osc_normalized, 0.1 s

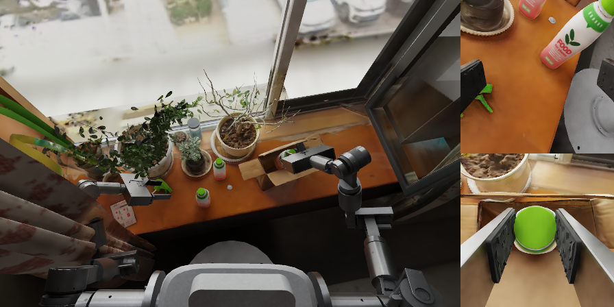R 538 -234 312, 54 22 -81, 37 -93 0, 30. L 421 306 167, 19 -74 -65, -71 -56 42, 94. Camera 71 20 1309, 42 0 -91, 1 -100 1

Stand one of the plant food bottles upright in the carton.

[0.016, -0.011, -0.032, -0.010, 0.023, 0.000, 1.00, -0.001, -0.027, -0.017, -0.028, -0.047, -0.023, -1.00]
